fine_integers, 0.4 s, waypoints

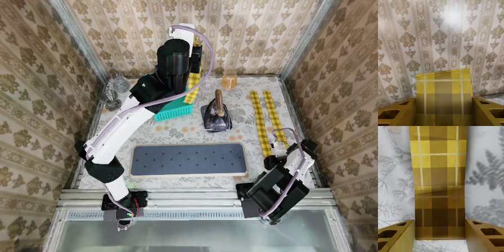R 110 -395 22, 23 5 -97, -1 -100 -5, 44. L 372 -19 495, 97 -23 -10, -23 -97 -1, 44. Camera -124 1 852, 50 -1 -87, -7 -100 -3
10987,-39491,2172,-30696,312,-3537,4355,37176,-1852,49528,22125,-2715,19972,4383

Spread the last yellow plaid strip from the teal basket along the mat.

10556,-40307,2058,-31155,528,-3143,0,36262,-1362,54709,20749,-3138,20234,0
